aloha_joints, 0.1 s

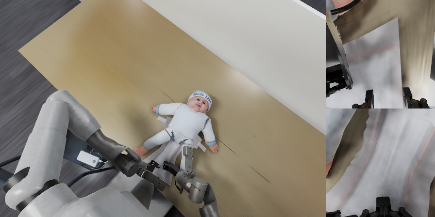R joints 24 38 -71 -99 86 42 -14, 235 24 15, -4 62 -78, 47 -68 -56, 0. L joints -44 48 106 -126 -47 48 19, 170 37 35, 14 -40 -90, -98 -17 -8, 40. Camera 246 53 937, 21 18 -96, 67 -74 0
[-0.771, 0.844, 1.848, -2.206, -0.816, 0.830, 0.324, 0.55, 0.412, 0.665, -1.245, -1.730, 1.500, 0.735, -0.242, 0.00]

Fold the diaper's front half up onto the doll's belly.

[-0.795, 0.860, 1.824, -2.240, -0.838, 0.857, 0.320, 0.53, 0.411, 0.666, -1.249, -1.728, 1.504, 0.745, -0.252, 0.00]
